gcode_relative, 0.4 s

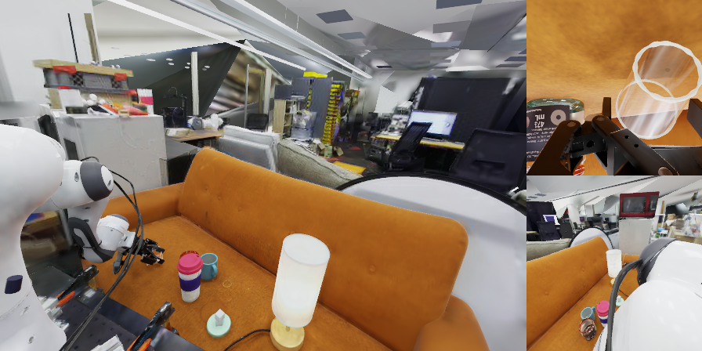R 567 298 43, 54 -54 -65, 71 71 1, 72. Camera -56 -428 799, 88 33 -34, 38 -92 7

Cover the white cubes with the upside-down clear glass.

G91 G1 X-1.4 Y1.0 Z-0.2 A0.1 B0.1 C-0.1 S52.8
